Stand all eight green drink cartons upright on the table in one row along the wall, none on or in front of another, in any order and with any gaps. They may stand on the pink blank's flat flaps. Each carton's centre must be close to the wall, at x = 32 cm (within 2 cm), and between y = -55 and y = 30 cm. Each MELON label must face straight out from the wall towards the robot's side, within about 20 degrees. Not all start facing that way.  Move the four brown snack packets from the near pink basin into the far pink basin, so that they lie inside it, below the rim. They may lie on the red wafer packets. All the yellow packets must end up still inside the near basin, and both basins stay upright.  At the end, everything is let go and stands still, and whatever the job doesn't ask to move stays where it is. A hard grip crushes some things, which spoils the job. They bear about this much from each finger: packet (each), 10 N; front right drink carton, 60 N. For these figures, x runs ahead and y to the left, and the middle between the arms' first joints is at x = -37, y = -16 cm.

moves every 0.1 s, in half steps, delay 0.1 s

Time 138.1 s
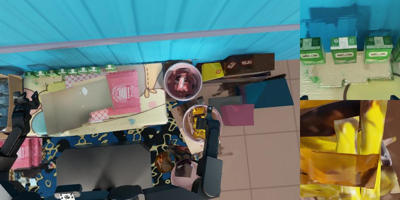C585 R577828245500600499599500486073e560740179 L330796292494557582600500506059e295767188

R500504504
R500504504
R500504504
R498502504
R500500502
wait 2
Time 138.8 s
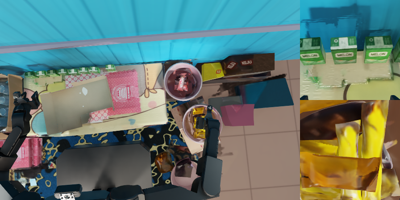C585 R577828246500600500599500486073e560741180 L330796292494557582600500506059e295767188

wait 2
R496506502500504500507
R494512504500508500507
R490520505502510500505
R487524507502512502500
R490522505500508502500
R494520506
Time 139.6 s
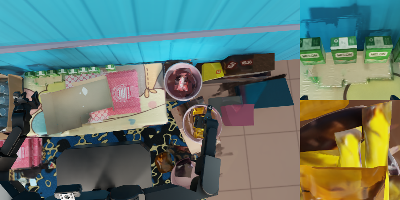C585 R575833247500600501598500478079e559744180 L330796292494557582600500506059e295767188

R502514502
R504514500
R502514502
R500516502
R500514502
